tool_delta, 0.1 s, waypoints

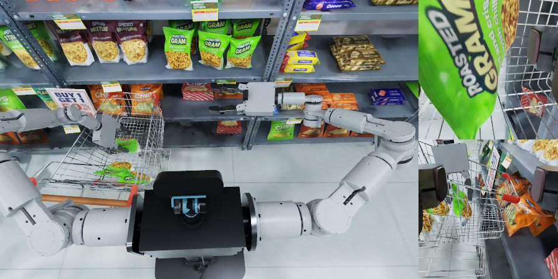R 31 847 724, -97 20 16, 14 -13 98, 101. L -477 1202 687, 17 96 23, 3 -24 97, 99. Camera 928, 1 86 51, 100 -1 0

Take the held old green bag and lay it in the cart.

R500496502501499500499 L494512469501499500501
